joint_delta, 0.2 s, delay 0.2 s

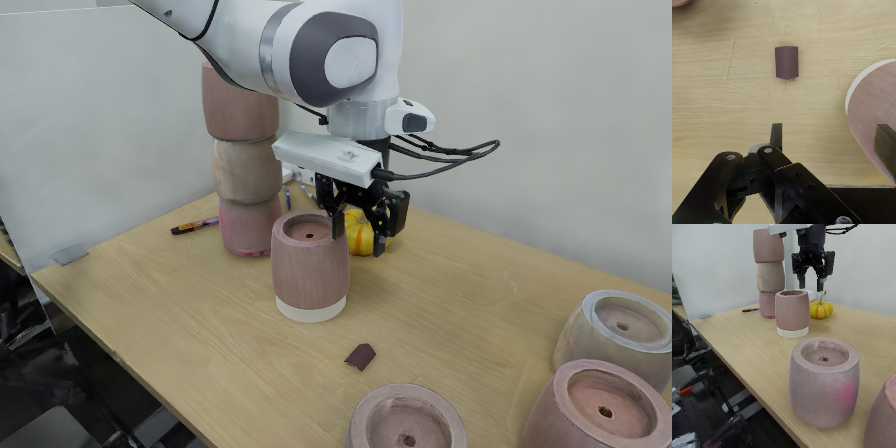R joints -8 -1 0 -125 0 125 -7, 521 -82 200, -2 -1 -100, 4 100 -1, 68. Camera 76 -368 556, 69 50 -52, 59 -81 0

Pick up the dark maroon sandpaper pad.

R482523480427504584439499
